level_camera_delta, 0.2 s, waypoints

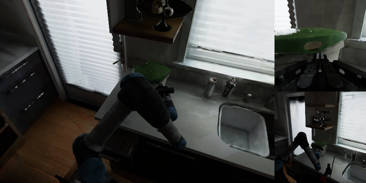R 158 829 906, -11 11 99, 99 1 11, 1. Camera 1029, 0 70 71, 100 0 0

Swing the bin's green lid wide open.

R500481500499500499499
